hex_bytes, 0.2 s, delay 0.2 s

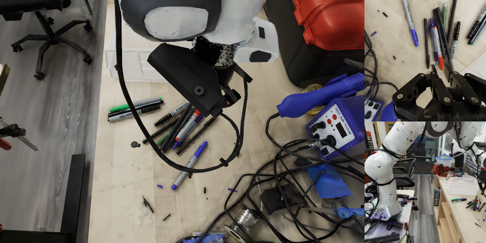R 58 453 287, -2 100 2, -66 -3 75, 24. Camera 546, 1 89 46, 100 -1 0

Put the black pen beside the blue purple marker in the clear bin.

7F47FA80B7FE7F67F9B6C
